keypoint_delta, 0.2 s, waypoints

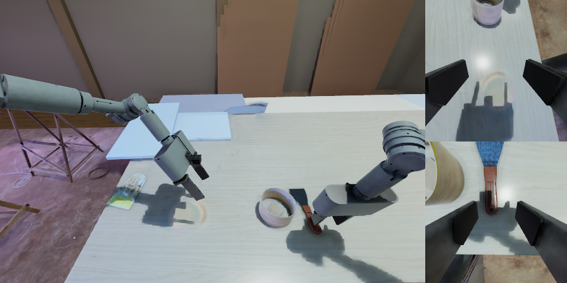R 340 517 277, -1 99 17, 100 0 2, 60. L -45 446 356, 50 84 -21, -12 -17 -98, 87. Base. Camera 578, -1 60 80, 100 2 0

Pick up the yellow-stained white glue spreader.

R500500500495500500504500500 L468528524519506518454518523 B500500500
